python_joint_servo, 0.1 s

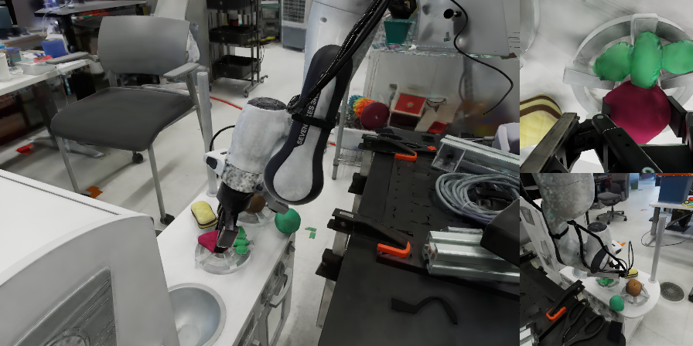R joints -15 80 11 -90 -29 184 -17, 627 31 41, 27 16 -95, -52 85 0, 53. Camera 291 522 598, 36 -76 -54, -90 -43 0
arm.servo_j([-0.258, 1.403, 0.189, -1.572, -0.507, 3.216, -0.289])
arm.gripper.move(0.053)

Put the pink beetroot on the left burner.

arm.servo_j([-0.251, 1.401, 0.183, -1.576, -0.505, 3.220, -0.277])
arm.gripper.move(0.078)
